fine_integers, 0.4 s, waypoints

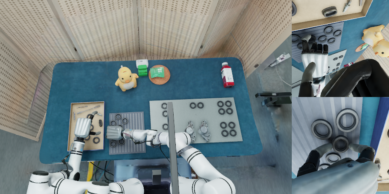R 313 226 20, 21 -2 -98, 9 100 0, 37, tips 23 97 117, 18 128 142, -2 80 88, -16 86 79, -35 85 78. L 360 317 178, 40 -61 -68, 90 12 42, 102, tips -9 63 143, -4 154 153, 10 74 84, 22 85 73, 39 88 65. Camera 58 49 1342, 36 -2 -93, -4 -100 0
31273,22632,1995,1257,29236,-178,3719,2309,9680,11689,1824,12840,14163,-209,8023,8827,-1588,8636,7889,-3503,8537,7763,35971,31660,17792,16728,16181,-1910,10188,-906,6334,14344,-400,15401,15310,1041,7355,8356,2167,8533,7300,3857,8793,6535

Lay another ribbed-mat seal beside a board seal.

31380,22644,5189,1357,29275,-163,3321,2309,9679,11691,1825,12846,14164,-209,8023,8826,-1588,8636,7889,-3503,8537,7763,35971,31659,17792,16728,16180,-1910,10200,-912,6323,14349,-401,15403,15309,1041,7355,8356,2167,8533,7301,3857,8793,6535
